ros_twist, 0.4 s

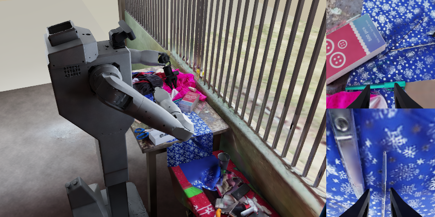R 406 143 204, 19 8 -98, -37 93 0, 26. L 539 283 329, 11 -57 -81, -98 -19 0, 29. Camera -240 -1430 1437, 31 76 -56, 93 -38 0

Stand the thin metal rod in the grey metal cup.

right_twist: {linear: {x: 0.006, y: 0.001, z: 0.002}, angular: {x: 0.00, y: 0.00, z: 0.00}}
right_gripper: {position: 0.025}
left_twist: {linear: {x: 0.000, y: 0.000, z: 0.000}, angular: {x: 0.00, y: 0.00, z: 0.00}}
left_gripper: {position: 0.029}
